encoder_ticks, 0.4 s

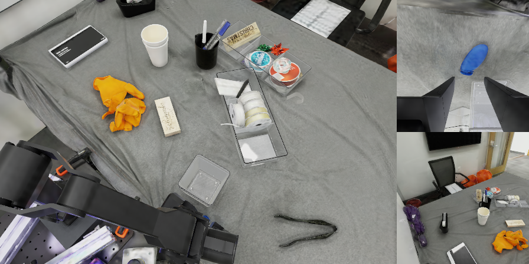R joints -65 108 56 -30 -21 112, 198 -276 35, 39 2 -92, -7 100 0, 45. Camera 115 -331 725, 35 29 -89, 64 -77 0
1307,3274,2684,1711,1806,3327,45

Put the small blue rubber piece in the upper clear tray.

1301,3302,2639,1807,1795,3385,45
